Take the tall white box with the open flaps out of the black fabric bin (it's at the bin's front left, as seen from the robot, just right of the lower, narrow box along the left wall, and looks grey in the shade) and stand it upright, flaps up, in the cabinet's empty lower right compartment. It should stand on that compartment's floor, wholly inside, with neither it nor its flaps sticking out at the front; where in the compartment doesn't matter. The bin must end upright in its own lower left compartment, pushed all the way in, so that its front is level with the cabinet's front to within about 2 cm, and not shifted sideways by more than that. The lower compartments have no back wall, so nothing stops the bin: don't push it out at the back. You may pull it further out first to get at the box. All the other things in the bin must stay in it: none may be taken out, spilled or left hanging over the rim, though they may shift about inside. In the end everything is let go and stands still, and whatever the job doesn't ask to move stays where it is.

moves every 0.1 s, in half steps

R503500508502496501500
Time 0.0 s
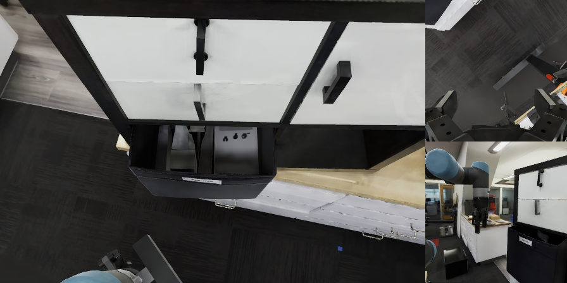C570 R472665233499600500561500421085

R512498527509488500500
R523496559518476499500
R538494595528460497500
R551490627538444493500
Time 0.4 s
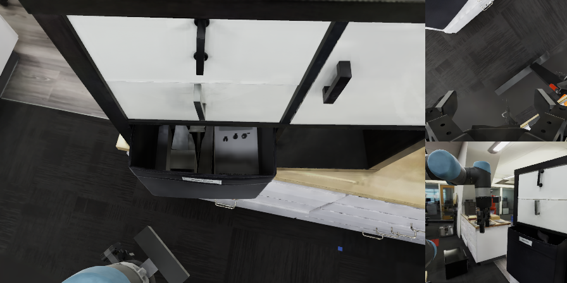C570 R474664239500600507568505427085

R564484653547430489500
R574478669552420482500
R580472676556414475500
R581468672555414471500
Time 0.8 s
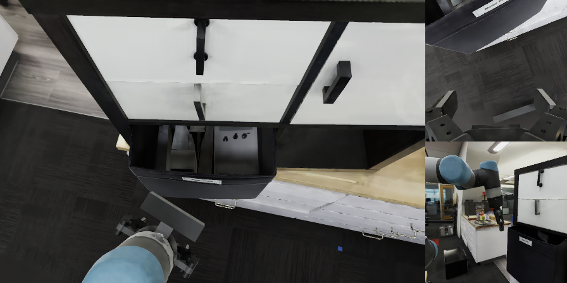C570 R482662258500596527588513454085

R578466660554416465500
R571466641547424465500
R561470616540436466500
R545476585530452472500
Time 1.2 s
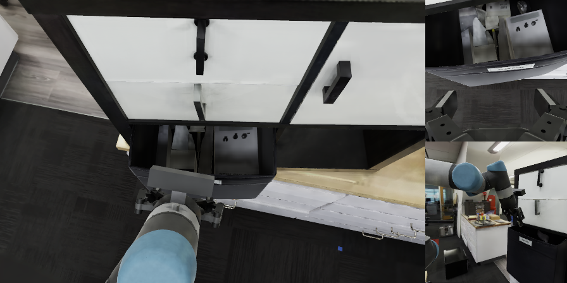C570 R491658276501588547599506486085

R530486554519470482500
R517492530511482490500
R509498515506492496500
R506500507
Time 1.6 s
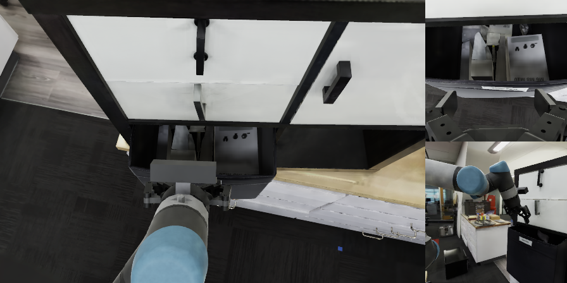C570 R494656281502585553600500496085

R503500503
hold
hold
hold
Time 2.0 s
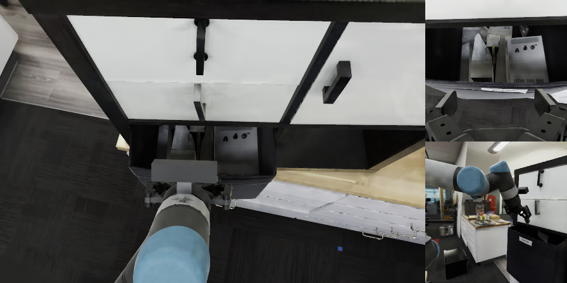C570 R494656281501585553600501497085

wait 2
R496508509496500498500
R492516516494502499500
R492516516494502499500
R490520522493502501500
R488524525491502500500
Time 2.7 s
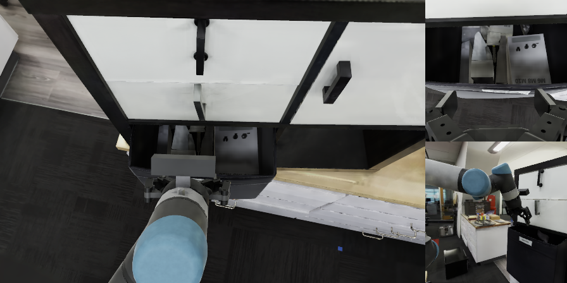C570 R493659283501586551600501496085

R490520522493502501500
R488524525491502500500
R486524526491504500500
R487522523492502498500
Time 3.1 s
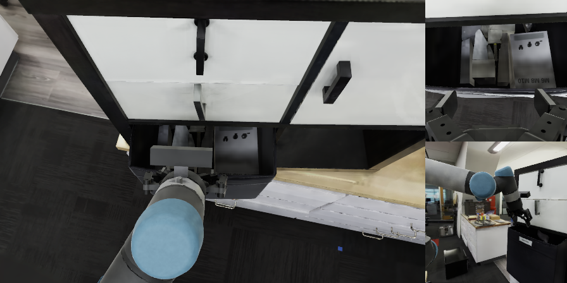C570 R492662286501588548600501495085

R486524525492504498500
R487524527491502500500
R489520524492502498500
R488524525491502500500
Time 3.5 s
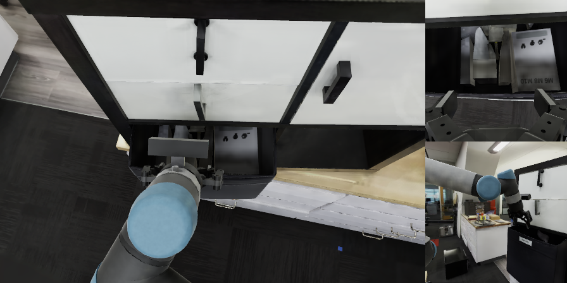C570 R491664289502589545600501494085

R486526526489502499500
R487522523491502500500
R487526523491504500500
R487528523489504499500
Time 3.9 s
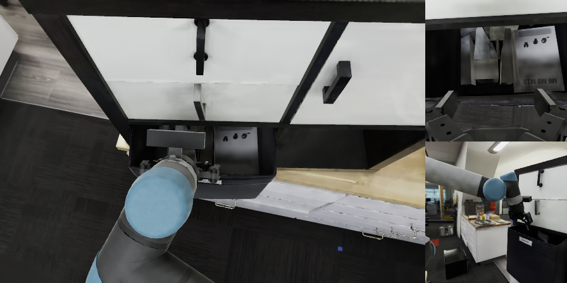C570 R489668292502591541600501493085

R489524519491502500500
R489528519491502500500
R489532519491502500500
R491526516491502500500
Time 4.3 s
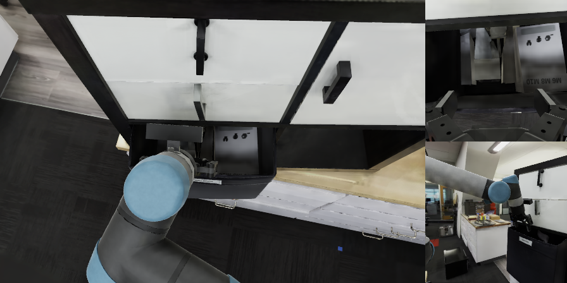C570 R488670294502592538600500492085

R491530514494502499500
R490534513494502499500
R491528509
R491532509496502500500
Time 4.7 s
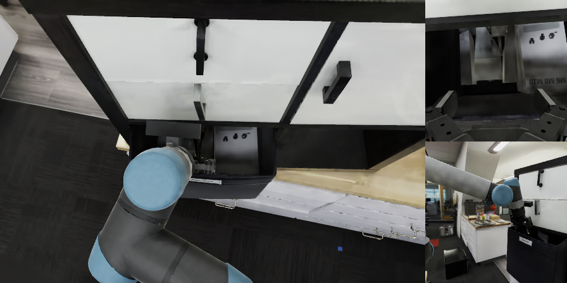C570 R487674296503593536600500492085

R492536507494502499500
R494534504
R492538503494502499500
R493542501493502501500
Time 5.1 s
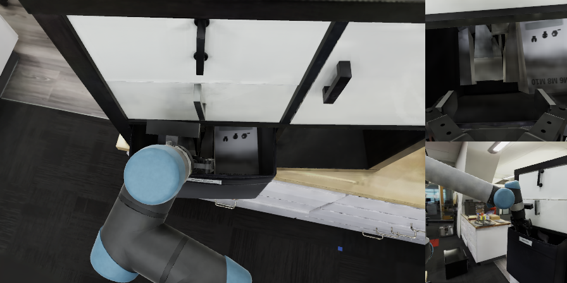C570 R487678297503594534600500491085

R494538499
R493538492495502502500
R492536488493502501500
R494528475493502501500
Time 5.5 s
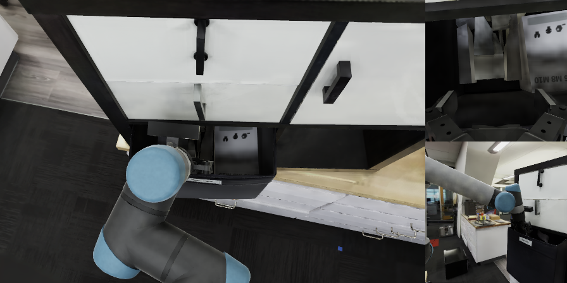C570 R486682297503595532600500490085

R494522466493502501500
R494516466494500499500
R494510460494500499500
R494506455494500499500
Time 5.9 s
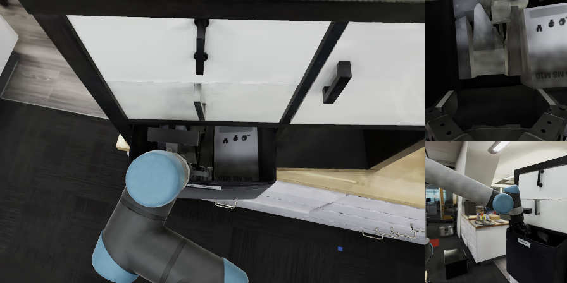C570 R486684293503595530600500490085

R496504461494500499500
R496502456493500501500
R497502454493500501500
R497502459493500501500
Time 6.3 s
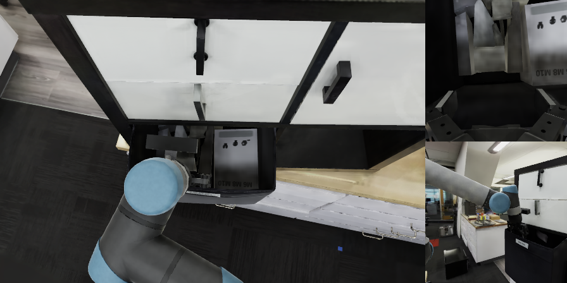C570 R485684289502596528600500490085

R498502457494500499500
R498502457494502499500
R498500457494502499500
R500500458
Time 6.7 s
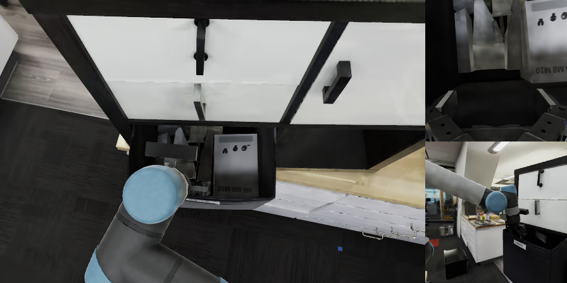C570 R485684285502597526600500490085

R499500460
R498500462496500500500
R499500464
R497500468496500500500
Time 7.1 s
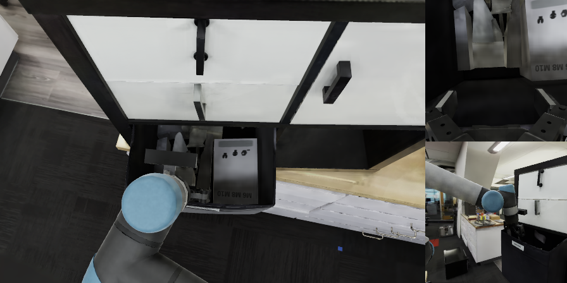C570 R485684281502597524600500490085

R498500471
R499500473496500500500
R499500473
R498500475
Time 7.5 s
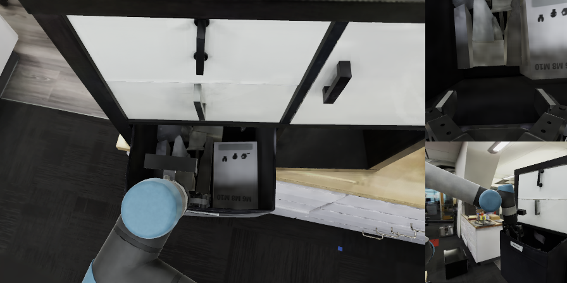C570 R485684278502597523600501490085

R500500476496500500500
R498502479
R500502480
R499502482
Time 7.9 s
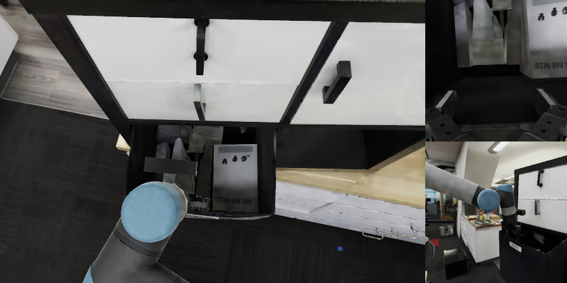C570 R485684276501598522600501490085

R499500482
R499500484
R499500484496502498500
R499500484
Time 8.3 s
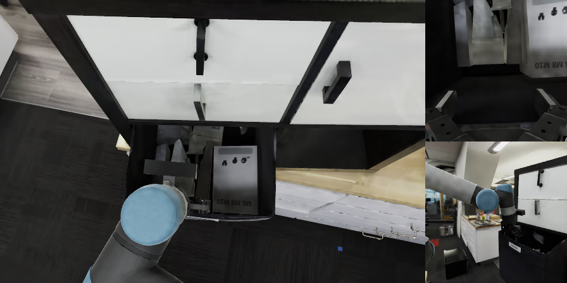C570 R485684275501598522600501490085

R500500485
R499500484
R499500484
R499500484
